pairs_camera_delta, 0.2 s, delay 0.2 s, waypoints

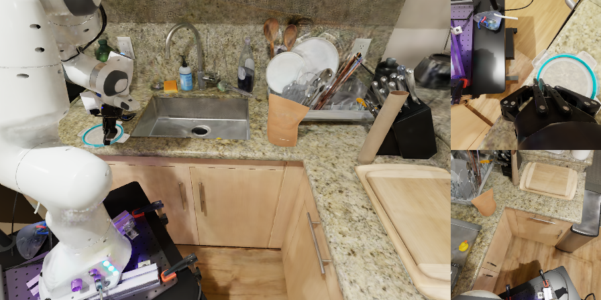R -472 -35 961, -35 84 41, -54 -54 65, 11. Camera 764, 0 -77 -64

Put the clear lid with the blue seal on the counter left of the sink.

position x=-4 y=-8 z=+14 rotation rx=-0.6 ry=+1.1 rz=+1.3 grip=-11
